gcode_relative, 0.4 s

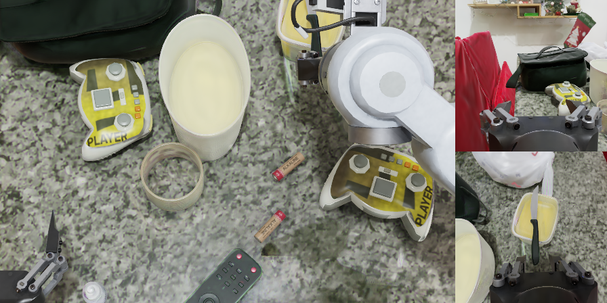R 567 -192 118, 50 -4 -86, -11 -99 -1, 39. L 425 212 124, 96 -14 -25, -14 -99 -1, 90. Camera 146 1 993, 34 -6 -94, -16 -99 0

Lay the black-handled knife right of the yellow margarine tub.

T1 G91 G1 X35.7 Y3.5 Z-1.9 A-0.1 B0.2 C-0.5 S36.1
